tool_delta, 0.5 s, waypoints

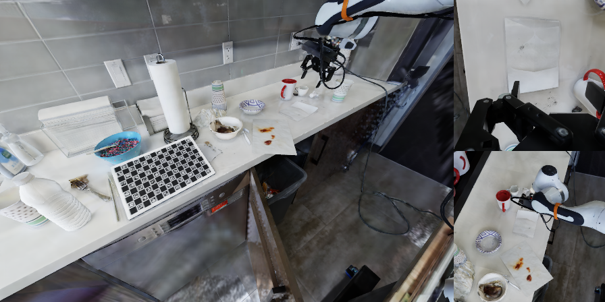R 390 288 825, -15 97 20, -56 -25 79, 87. Camera 451, -3 65 76, 100 5 0

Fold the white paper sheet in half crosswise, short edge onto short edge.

R505486495505499500501
